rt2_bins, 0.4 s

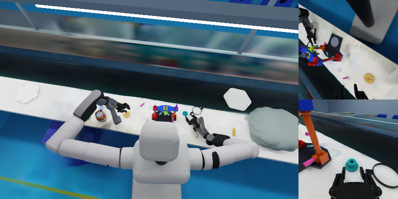R 406 -260 31, 82 50 -27, 52 -86 0, 39. L 364 233 244, 12 -48 -87, -37 79 -49, 27. Camera -113 34 1297, 47 3 -88, 2 -100 -2

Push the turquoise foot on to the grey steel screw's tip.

0 141 135 123 128 128 128 111 128 128 128 128 128 128 154
